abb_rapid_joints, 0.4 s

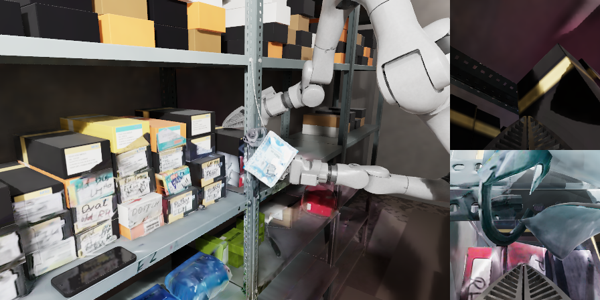R joints -78 -13 -27 -129 -92 0 5, 481 68 79, 87 49 5, -5 -2 100, 0. L joints -105 -11 145 -123 -156 -2 55, 622 77 218, 89 23 -39, -17 -64 -75, 0. Camera -103 945 397, 62 -74 -24, -77 -64 0
T_ROB_R: MoveAbsJ [-78.2,-13.2,-27.1,-129.2,-92.4,0.2,5.0], vmax, fine, tool0;
T_ROB_R: g_MoveTo 0.0;
T_ROB_L: MoveAbsJ [-104.9,-10.6,145.4,-123.3,-155.8,-2.1,55.1], vmax, fine, tool0;
T_ROB_L: g_MoveTo 0.0;

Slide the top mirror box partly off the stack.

T_ROB_R: MoveAbsJ [-77.2,-13.2,-26.5,-128.6,-91.4,0.6,5.4], vmax, fine, tool0;
T_ROB_L: MoveAbsJ [-105.0,-11.9,146.0,-123.6,-156.5,-3.3,54.4], vmax, fine, tool0;
T_ROB_L: g_MoveTo 0.4;
